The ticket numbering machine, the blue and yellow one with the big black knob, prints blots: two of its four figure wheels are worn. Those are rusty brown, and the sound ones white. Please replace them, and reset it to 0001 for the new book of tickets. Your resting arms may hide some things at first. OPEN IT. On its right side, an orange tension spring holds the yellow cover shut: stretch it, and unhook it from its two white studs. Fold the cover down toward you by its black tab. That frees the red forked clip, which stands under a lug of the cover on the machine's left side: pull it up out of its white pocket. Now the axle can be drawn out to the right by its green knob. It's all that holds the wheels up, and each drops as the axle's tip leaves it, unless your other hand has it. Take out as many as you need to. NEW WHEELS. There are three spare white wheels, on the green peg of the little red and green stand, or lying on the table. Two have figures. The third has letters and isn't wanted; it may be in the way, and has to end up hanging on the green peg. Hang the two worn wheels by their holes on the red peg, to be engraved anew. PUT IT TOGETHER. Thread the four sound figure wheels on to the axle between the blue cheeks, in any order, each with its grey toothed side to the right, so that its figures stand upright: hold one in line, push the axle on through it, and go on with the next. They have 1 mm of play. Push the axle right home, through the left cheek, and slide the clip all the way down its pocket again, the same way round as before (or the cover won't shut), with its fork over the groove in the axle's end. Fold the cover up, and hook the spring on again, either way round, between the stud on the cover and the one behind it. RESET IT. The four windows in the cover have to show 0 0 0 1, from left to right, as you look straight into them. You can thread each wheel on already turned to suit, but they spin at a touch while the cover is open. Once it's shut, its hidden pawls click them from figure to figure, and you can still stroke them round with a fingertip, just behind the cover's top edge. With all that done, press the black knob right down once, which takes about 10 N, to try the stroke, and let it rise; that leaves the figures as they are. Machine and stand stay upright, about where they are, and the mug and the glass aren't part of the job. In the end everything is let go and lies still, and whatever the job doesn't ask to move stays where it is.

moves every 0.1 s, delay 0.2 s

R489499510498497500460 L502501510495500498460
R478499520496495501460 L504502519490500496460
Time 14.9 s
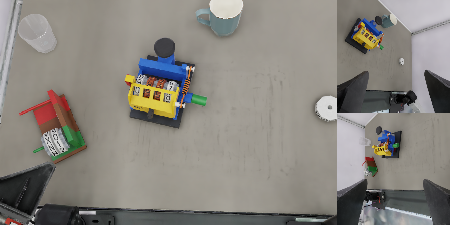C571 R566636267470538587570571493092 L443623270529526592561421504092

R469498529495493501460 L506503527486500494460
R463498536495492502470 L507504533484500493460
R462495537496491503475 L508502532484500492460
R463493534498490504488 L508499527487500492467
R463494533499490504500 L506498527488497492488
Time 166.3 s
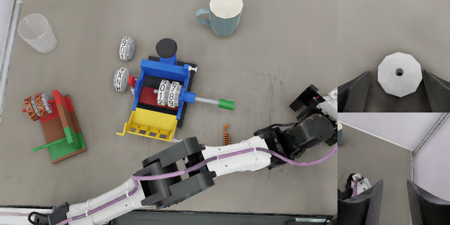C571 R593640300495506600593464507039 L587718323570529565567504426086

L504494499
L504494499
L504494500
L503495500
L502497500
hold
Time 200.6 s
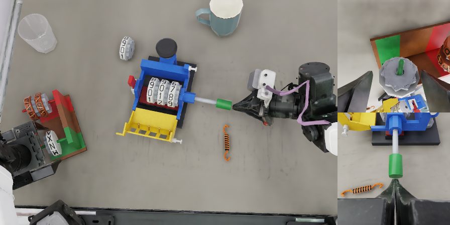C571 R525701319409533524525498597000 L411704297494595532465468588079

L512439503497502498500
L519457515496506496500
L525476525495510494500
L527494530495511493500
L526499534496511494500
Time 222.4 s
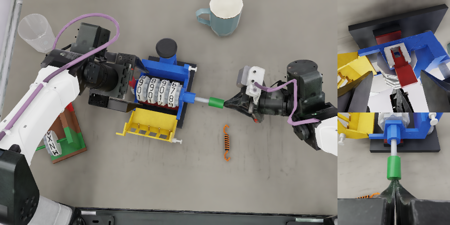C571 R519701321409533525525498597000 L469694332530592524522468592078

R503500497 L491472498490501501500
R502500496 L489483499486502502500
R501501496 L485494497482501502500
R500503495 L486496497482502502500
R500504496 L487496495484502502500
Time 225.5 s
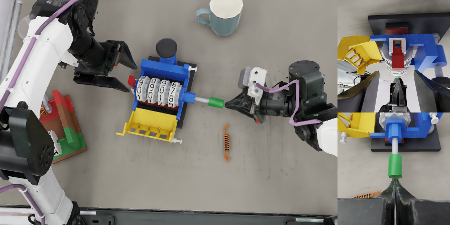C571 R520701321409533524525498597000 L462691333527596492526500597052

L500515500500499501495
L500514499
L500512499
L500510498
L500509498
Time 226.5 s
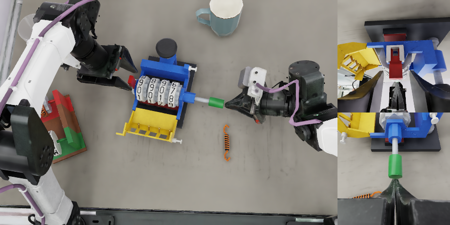C571 R520701321409533524525498597000 L462695334528596493526500597043

hold
hold
hold
hold
hold
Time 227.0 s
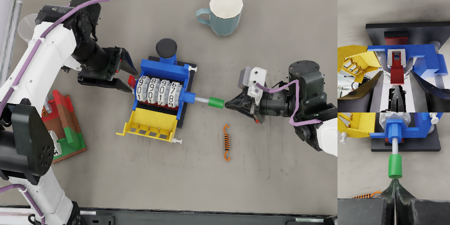C571 R520701321409533524525498597000 L462696334527596493525500597043

hold
L500499500500500500494
L500499500500500500494
L500499500500500500488
L500499500500500500488
L500499500500500500488
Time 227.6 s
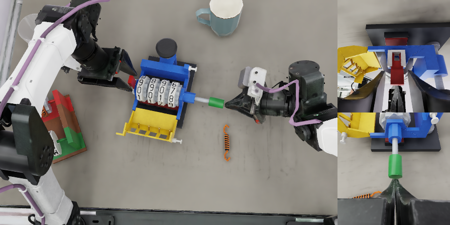C571 R520701321409533524525498597000 L462697334527596493525500597035

L500499500501501500488
L500499500501500500488
L500499500501500500488
L500499500500500500490
L500499499500500500494
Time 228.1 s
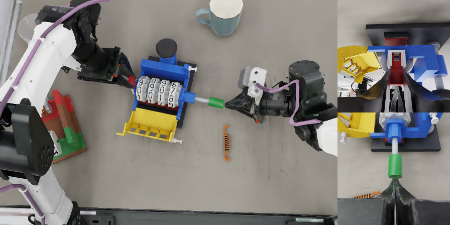C571 R520701321409533524525498597000 L462697334527596493525500597020

L500499499500500500494
L500494500500500500494
L500488500500500500504
L500483500
L500478501
L500480501
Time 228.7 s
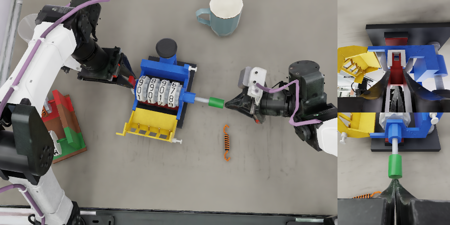C571 R520701321409533524525498597000 L462696334527596493525500597020

L500485501
L500490501
L500491502
R495500501 L500491502
R490500503 L500491502
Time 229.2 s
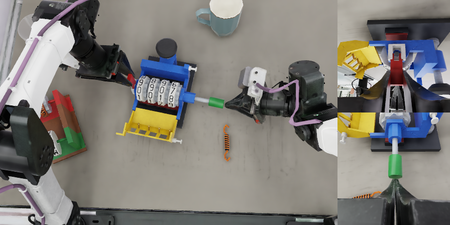C571 R520701321409533524525498597000 L462693334526596493525501597020

R485500504 L500492501
R482498506 L500495501
R480494508 L500498501
R478490510
R475486512503500503500
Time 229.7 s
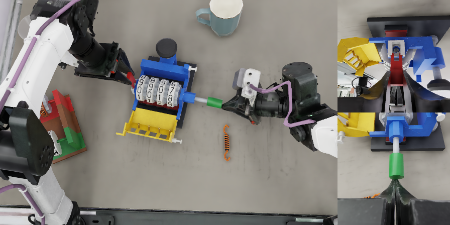C571 R517705320410536524526500597000 L462691334526596493525500597020

R474481514505500504500
R477477514507500504500
R481474514508499505500
R485472514508499506500
R485472514509498506500
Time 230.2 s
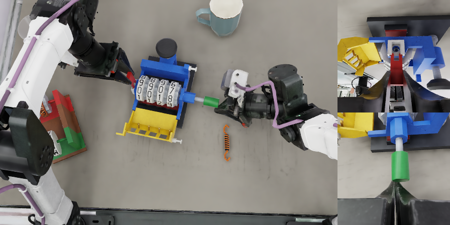C571 R514709320412540524528504596000 L462691334526596493525500597020

R485472513509498506500 L500505500
R485472514509498506500 L500508500
R486472513509498506500 L500511500
R486473512509497506500 L500512499
R486473512510497506500 L500514498
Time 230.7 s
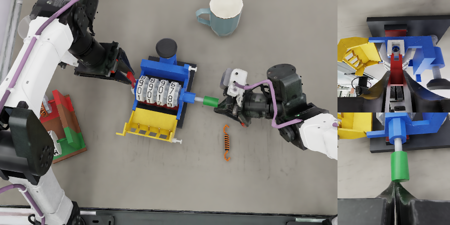C571 R514709320412541524529505596000 L462691334527596493525500597020

R486472512511497506500 L500514499
R487473512511497506500 L500516499
R486473512511497506500 L500516499
R486472512511497506500 L501514499
R487473512511497506500 L501511499
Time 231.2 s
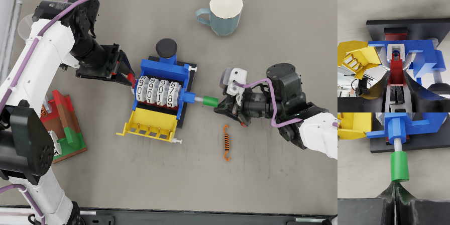C571 R514709320412541524529506596000 L462694334527596493525500597020

R487473512511497506500 L500509499
R487473512511497506500 L500509499
R487472512511497507500 L500509499
R487473512511497506500 L500509499
R487473512511497506500 L500508499
R487473512511497506500 L500505499
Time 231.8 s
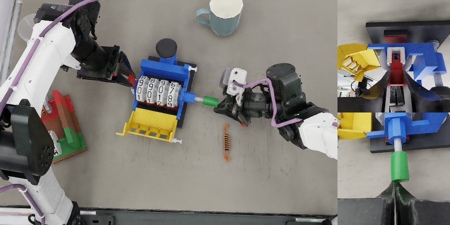C571 R513709320412541524529506596000 L462696334527596493525500597020

R487473512511497506500 L500503499
R487473512511497506500 L500502499
R487473512511497506500 L500502499
R487472512511497507500 L500502499
R487472512511497506500 L500502499
R487473512511497506500 L500502499
R487473512511497506500 L500502499
R487473512511497506500
R487473512511497506500
R487473512511497506500
R487473512511497506500
R500500500500500500500 L500500500
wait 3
R508499498
R516499497
R520496496502499504500
R523493494503499508500
R521490493505498513500
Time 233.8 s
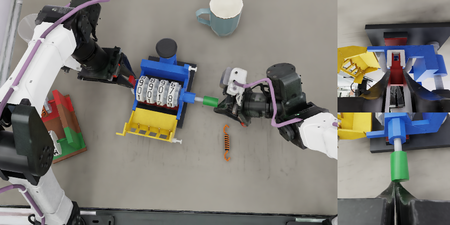C571 R514708321412540524529505596000 L462697334527596493525500597019

R516490490505497517500
R511487491506496520500
R509485493506496522500
R505491494503497518500
R501493494501497513500
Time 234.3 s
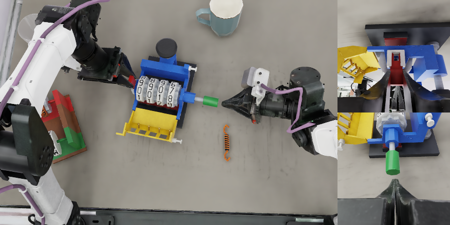C571 R518701322405518526527499596000 L462697334527596493525500597019

R499493494500498509500
R501498493498500505500
R504505493495501502500
R506511493493501500500
R506515492492501499500
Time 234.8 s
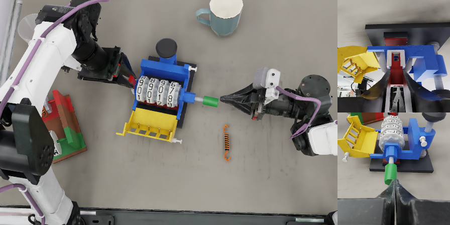C571 R517696324403503524524494597000 L462697334527596493525500597019

R506517492491501498500
R507517493491502498500
R506516493492502498500
R504513495493501498500
R504509498495501498500
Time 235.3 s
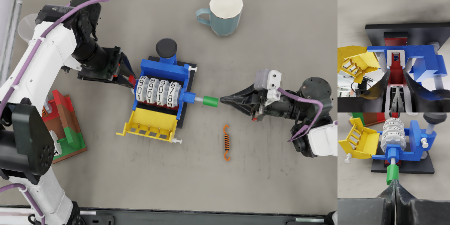C571 R517697322403503524523497597000 L462697334527596493525500597019

R503505501497501499500
R502502502
R501499502
hold
hold
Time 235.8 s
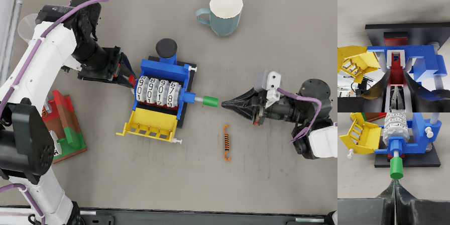C571 R518700321403505524524501597000 L462697334527596493525500597019

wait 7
R498498503 L500495500
R496498504 L500490500
R496498504 L500485500
R497498504 L500480501
R497498504 L500480501
R496498503 L500482501503500500500
R496497503 L500488500
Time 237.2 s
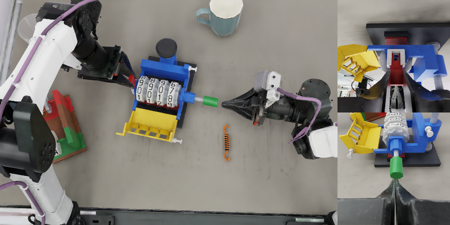C571 R518700321403506524524502597000 L462695334526596491525502597019

R496497503 L500490500503500499500
R493498504 L500490501503500499500
R490500504 L500490501503500499500
R488501503 L500490501503500499500
R491500501 L500490501503500499500
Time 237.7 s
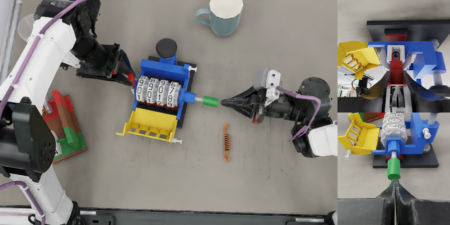C571 R517700322403505524525501597000 L462694334526596491525502597019

R492499501 L500491501503500499500
R490498502 L500491501503500500500
R487498502 L500493501
R486498503 L500497501
R489497502
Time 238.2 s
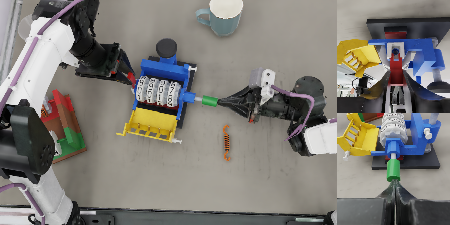C571 R515701323403506524524502597000 L462692334526596493525500597019

R493497501 L500503500
R496497500 L500503499
R496497499 L500503499
R497497499 L500503499
R498498499 L500503499
